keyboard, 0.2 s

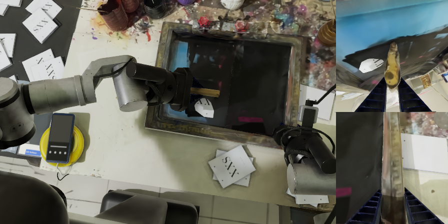R 308 855 133, 9 79 61, 99 0 -15, 39. L 39 818 231, 60 79 14, 14 -28 95, 21. Camera 875, -7 98 20, 100 7 0

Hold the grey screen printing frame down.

R> x6 L> a1 s7 k1 x21
